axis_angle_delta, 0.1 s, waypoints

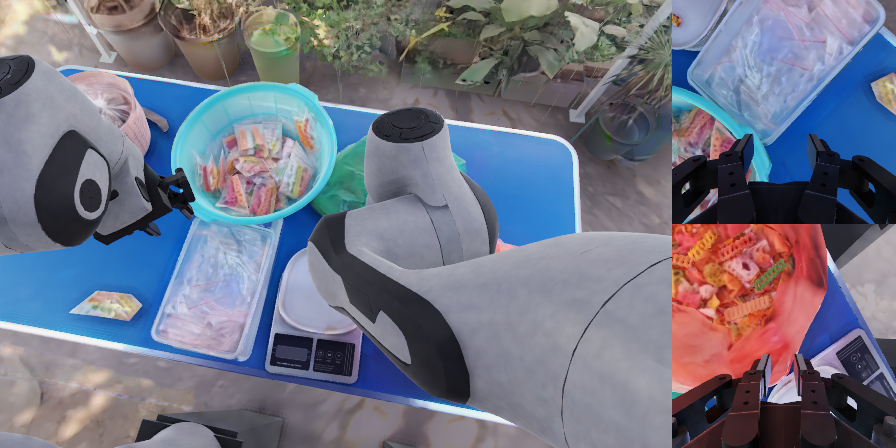R 331 -55 129, -22 -13 -97, -86 49 13, 23. L 360 320 165, 3 -11 -99, -63 77 -10, 48. Camera 145 9 793, 38 7 -92, 19 -98 0

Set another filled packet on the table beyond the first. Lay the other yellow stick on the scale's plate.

right position: 0.0 -1.7 0.0; rotation: -0.50 0.30 -0.81 5.2; gripper: 2.3
left position: 2.2 -1.9 0.2; rotation: -0.15 -0.05 -0.99 5.8; gripper: 4.8
